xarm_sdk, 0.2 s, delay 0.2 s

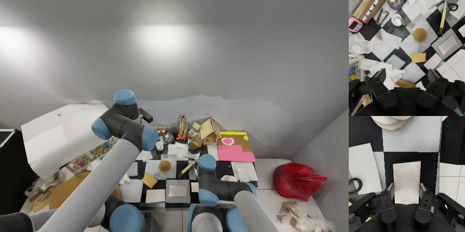R 197 -115 43, -3 -2 -100, -100 0 3, 49. L 327 219 301, -3 0 -100, -68 -73 3, 85. Camera -102 21 962, 68 2 -74, 2 -100 -1
right.set_servo_cartesian([196.9, -115.0, 42.6, 178.0, -1.3, -90.1])
right.set_gripper_position(489)
left.set_servo_cartesian([327.5, 219.0, 301.3, 178.5, 1.3, -43.0])
left.set_gripper_position(849)

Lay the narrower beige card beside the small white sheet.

right.set_servo_cartesian([196.3, -115.1, 30.6, 177.9, -1.4, -90.1])
right.set_gripper_position(378)
left.set_servo_cartesian([327.5, 219.0, 301.2, 178.5, 1.3, -43.0])
